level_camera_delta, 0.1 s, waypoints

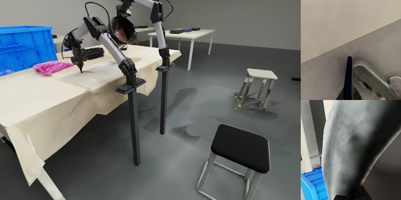R -287 19 1508, -59 59 55, 43 81 -40, 4. L -552 369 1133, -14 96 23, 85 0 53, 4. Camera 1143, 0 50 87, 100 0 0

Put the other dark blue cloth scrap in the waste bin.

R500500500500500499496 L511480500500500500496
